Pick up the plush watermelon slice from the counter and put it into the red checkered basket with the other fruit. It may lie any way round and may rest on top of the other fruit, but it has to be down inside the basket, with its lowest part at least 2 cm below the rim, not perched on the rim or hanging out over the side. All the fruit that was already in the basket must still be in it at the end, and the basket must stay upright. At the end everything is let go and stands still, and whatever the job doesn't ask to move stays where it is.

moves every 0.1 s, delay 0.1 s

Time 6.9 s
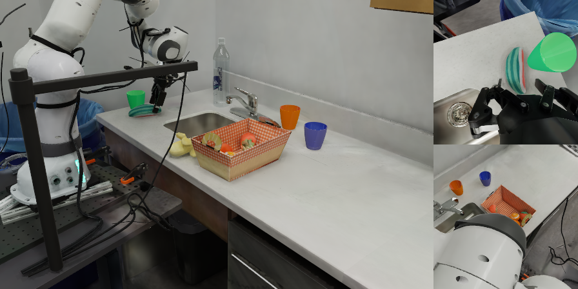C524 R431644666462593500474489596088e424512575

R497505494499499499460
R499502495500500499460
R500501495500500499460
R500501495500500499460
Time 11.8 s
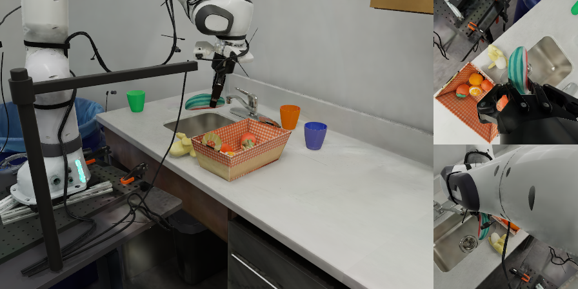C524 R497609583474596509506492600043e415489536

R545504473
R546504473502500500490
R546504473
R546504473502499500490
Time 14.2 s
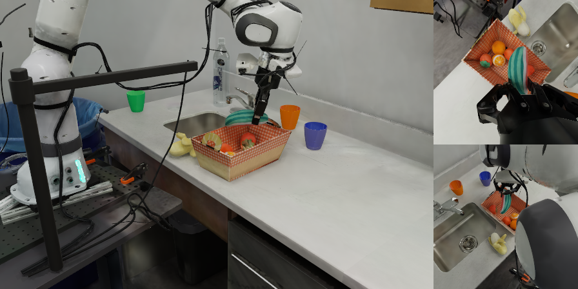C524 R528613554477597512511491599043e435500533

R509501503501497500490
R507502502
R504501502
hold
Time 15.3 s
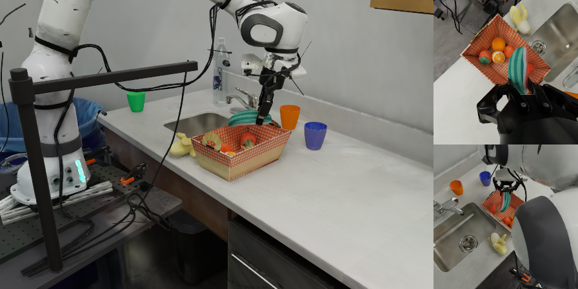C524 R531613555476596512508490599043e437502534

R498499500
R498499500
R498499501
R498499501
R498499501
R498499500
R498499500
R498500500
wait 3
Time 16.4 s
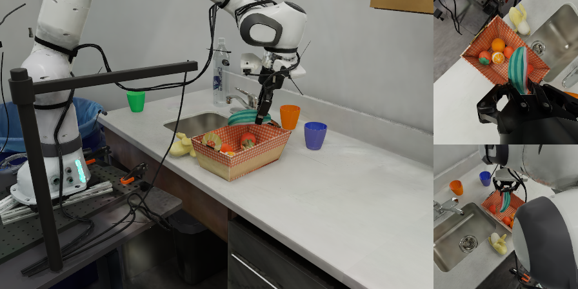C524 R531613555476596512509490599043e437501534

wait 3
R499506495500505497490
R497512491499510495490
R497521489498517491490
R496527490497522489490
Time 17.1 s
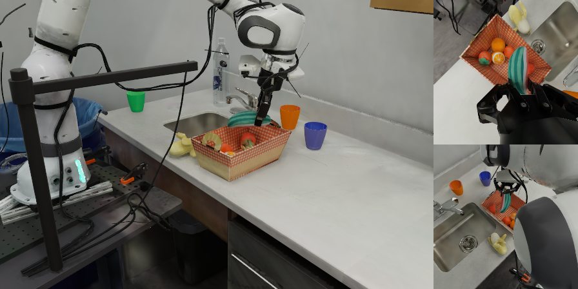C524 R530615554478597513512489599042e436501533

R496530494497524488490
R496530498497525488490
R497529500497523489490
R498528501497520490490
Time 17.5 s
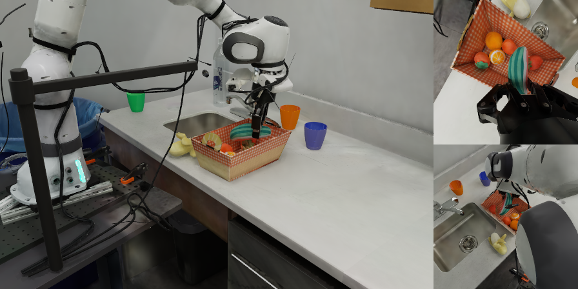C524 R530624551492599514532489594042e433498533

R498525501498514493490
R500523501499509496490
R502520500499505497490
R505519500499503498490
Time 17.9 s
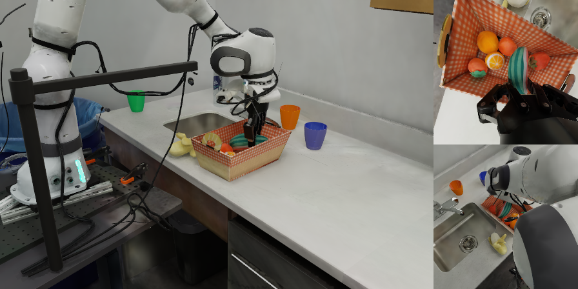C524 R528631551499599513543488590042e432498534

R506518501499503498490
R507517502
R507513503
R507510503
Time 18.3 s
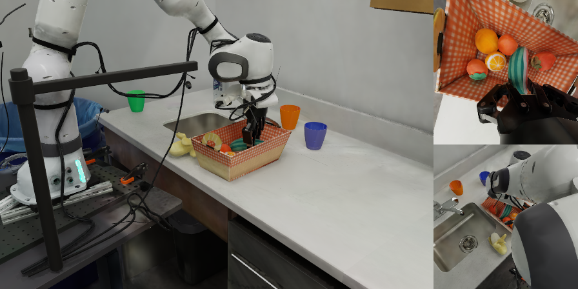C524 R528635551500599513544489589042e433499535

R507507503500501499522
R507505503500501499522
R507505503500501499522
R507505503500501499517
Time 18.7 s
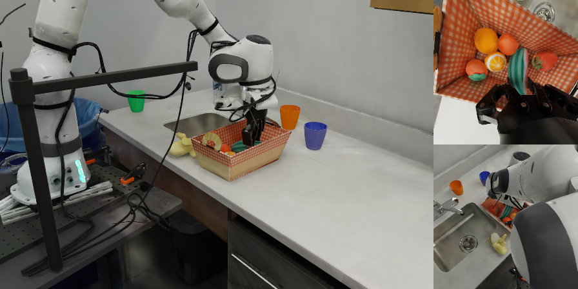C524 R528636551500599513544489589052e434499535

R507505503500501499508
R506504503
R505503503
R505501502
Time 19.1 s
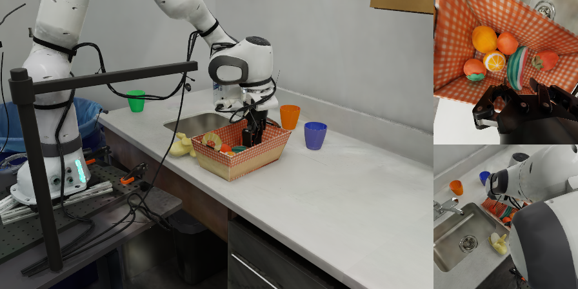C524 R529637551501599512544488589065e435500535

R503500501
R502499500
hold
hold
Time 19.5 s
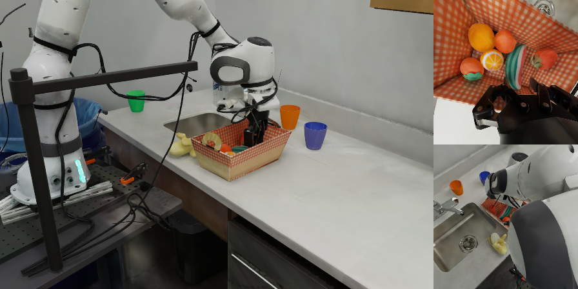C524 R530637552502599513544488589065e436501535

R498487498
R498475496
R497454495500500501506
R494436494500500502506
R491428493499499502522
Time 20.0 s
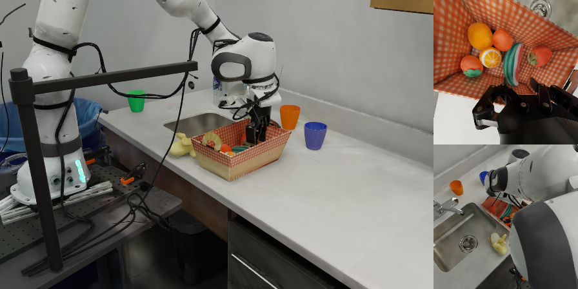C524 R532632552503599513545487588068e434499535

R489426492499499502517
R488448493498499502515
R487470493498499502507
R488489493497499503500
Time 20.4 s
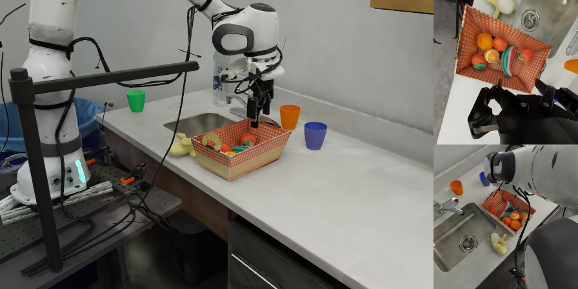C524 R533613552504599515545485588088e425494532

R488499493497499503500
R488501493497499503500
R489501493497499503500
R491500494498499502500
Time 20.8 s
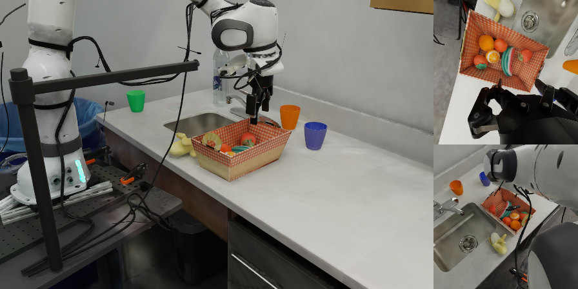C524 R532612551503599514545486588088e424493532

R493499496
R495498499
R497497501
R498496501
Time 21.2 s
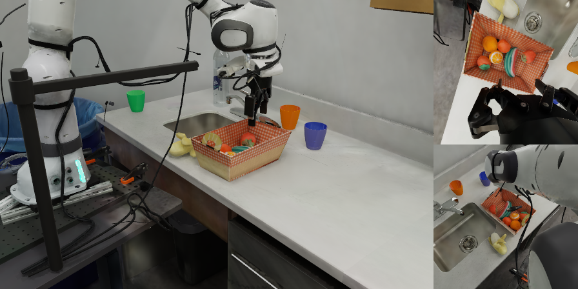C524 R530612550501599513545488589088e424493532

R499497501
hold
hold
hold
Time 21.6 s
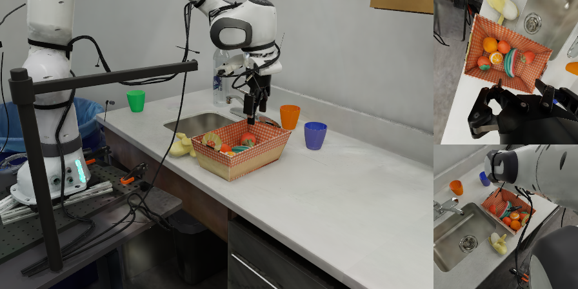C524 R530611550501599513545488589088e423492532

hold
hold
hold
hold
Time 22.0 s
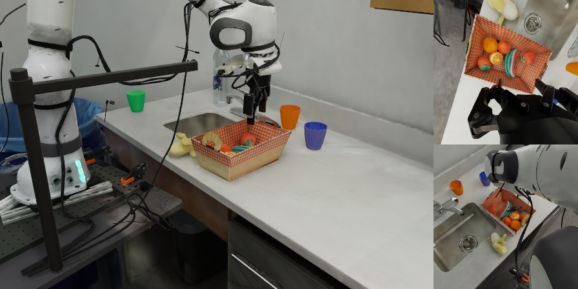C524 R529611550501599513545488589088e422492532

hold
hold
hold
hold
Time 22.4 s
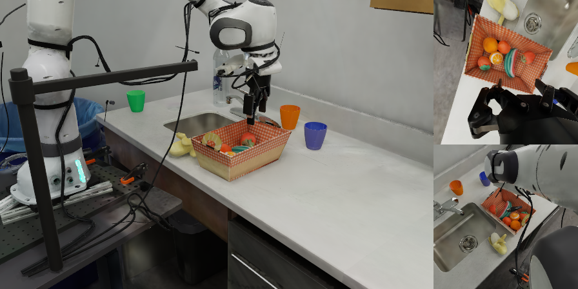C524 R529611550501599513545488589088e422492532

hold
hold
hold
hold
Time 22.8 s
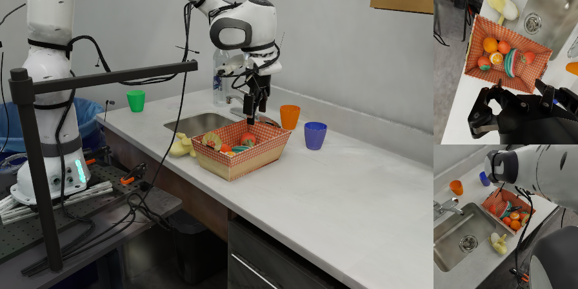C524 R529611550501599513545488589088e422492532

done
